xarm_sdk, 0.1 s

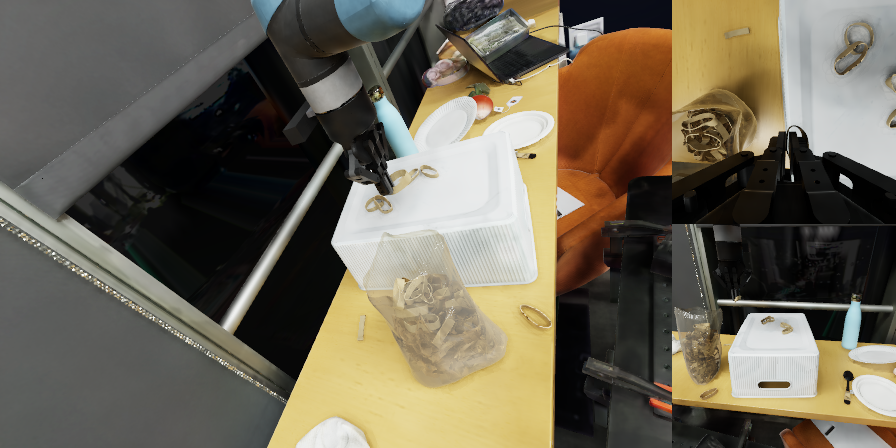R 621 50 289, -1 0 -100, 23 -97 -1, 4. Camera 303 371 583, 69 -44 -57, -72 -51 -48
arm.set_servo_cartesian([620.8, 50.0, 289.2, -179.6, 0.5, 13.0])
arm.set_gripper_position(39)

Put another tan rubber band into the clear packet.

arm.set_servo_cartesian([601.1, 96.7, 323.9, -179.7, -0.1, 13.9])
arm.set_gripper_position(0)
